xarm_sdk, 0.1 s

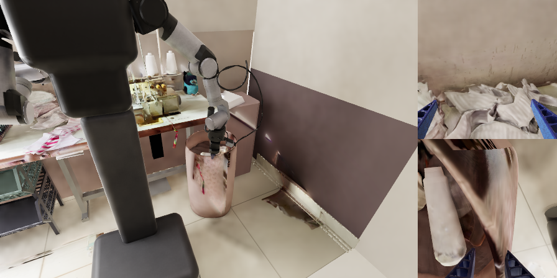R 51 -487 -202, 23 -7 -97, -89 38 -24, 30. L 442 215 229, 95 -15 -27, -15 -99 2, 103. Camera -855 -107 520, 79 -31 -52, -36 -93 0
right.set_servo_cartesian([50.5, -487.2, -201.6, -166.3, 1.4, -113.0])
right.set_gripper_position(244)
left.set_servo_cartesian([442.3, 214.7, 229.3, 175.6, -74.4, -4.6])
left.set_gripper_position(850)

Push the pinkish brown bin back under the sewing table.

right.set_servo_cartesian([70.7, -492.0, -198.8, -164.3, 1.9, -113.1])
right.set_gripper_position(221)
